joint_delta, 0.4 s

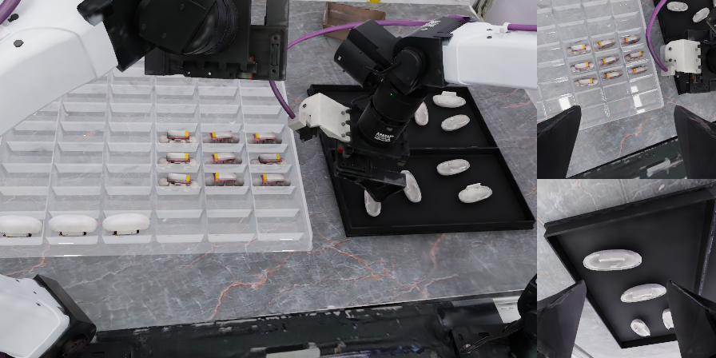R joints 37 99 69 -53 0 -43, 258 -136 69, 9 8 -99, 98 -17 8, 77. L joints -51 64 78 -55 -23 -32, 220 112 303, 74 -31 -60, -23 -95 20, 87. Camera -266 190 713, 61 -20 -77, -12 -98 16

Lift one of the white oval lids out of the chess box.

R500527505503490507499
